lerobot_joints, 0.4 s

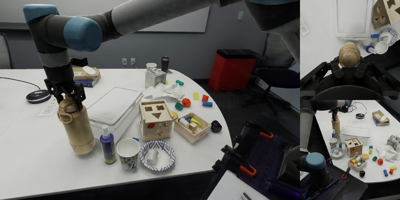R joints -160 -44 65 -111 -90 86, 680 390 259, 0 0 -100, -91 -41 0, 69. Camera 173 519 590, 57 -61 -56, -71 -70 4
{"j1.pos": -159.9, "j2.pos": -43.9, "j3.pos": 64.9, "j4.pos": -110.8, "j5.pos": -90.2, "j6.pos": 85.7, "grip.pos": 81}

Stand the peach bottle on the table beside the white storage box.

{"j1.pos": -159.7, "j2.pos": -42.1, "j3.pos": 66.5, "j4.pos": -114.4, "j5.pos": -90.2, "j6.pos": 85.8, "grip.pos": 34}
